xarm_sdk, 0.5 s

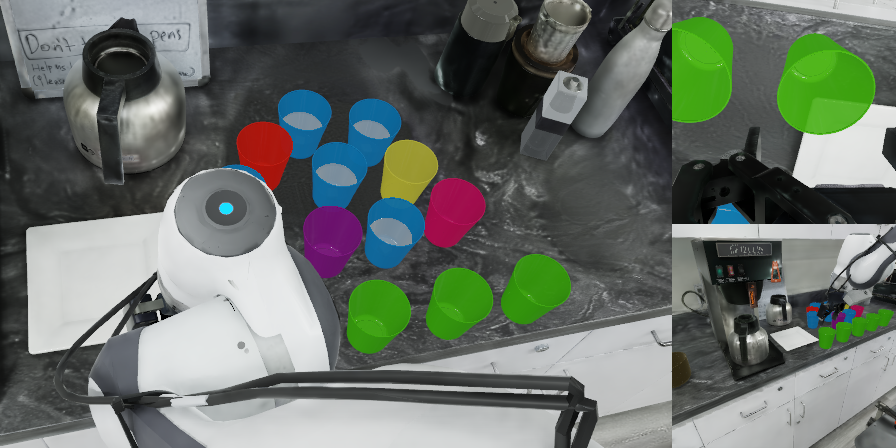R 518 125 121, 24 4 -97, -12 99 1, 88. Camera 178 164 854, 49 -26 -83, -24 -96 15
arm.set_servo_cartesian([518.5, 125.1, 120.8, 179.4, 14.0, -173.0])
arm.set_gripper_position(850)

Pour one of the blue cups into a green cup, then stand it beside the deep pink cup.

arm.set_servo_cartesian([593.9, 85.5, 130.5, 180.0, 24.9, -174.5])
